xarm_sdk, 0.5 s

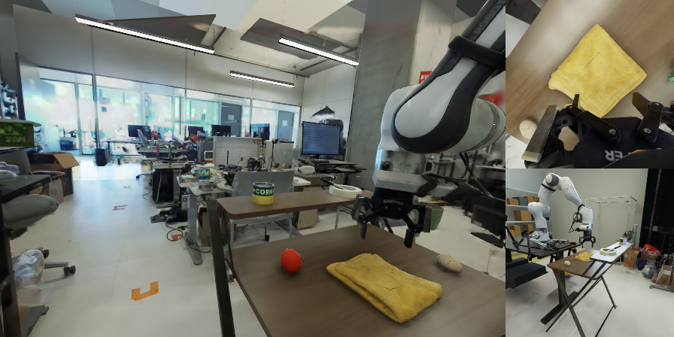R 572 40 100, 0 0 -100, 67 75 0, 89. Camera 292 517 329, 90 -40 -16, -40 -91 6
arm.set_servo_cartesian([572.3, 40.2, 100.0, 179.8, 0.1, 138.2])
arm.set_gripper_position(848)

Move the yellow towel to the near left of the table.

arm.set_servo_cartesian([574.0, 41.7, 66.0, 180.0, 0.0, 138.3])
arm.set_gripper_position(850)
